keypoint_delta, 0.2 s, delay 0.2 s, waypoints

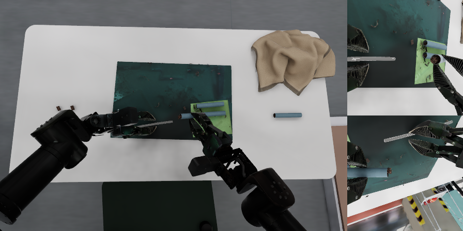R 107 765 131, -45 52 73, 23 -72 65, 17. L -32 835 117, 70 71 11, 16 0 -99, 21. Camera 850, 5 98 17, 100 -5 0

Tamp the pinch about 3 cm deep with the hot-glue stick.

R500500500500494505498504496 L500500499497500521504500479
